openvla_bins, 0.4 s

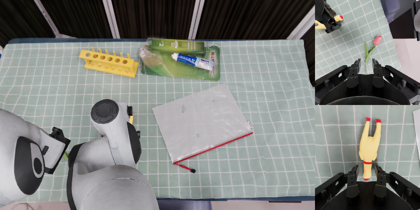R -127 133 830, 0 36 93, 100 -2 0, 42. L -312 153 680, 0 37 93, -37 87 -34, 31. Camera 845, 0 -36 -93

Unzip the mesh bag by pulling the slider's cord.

132 115 97 128 128 128 125 128 128 128 128 128 128 92
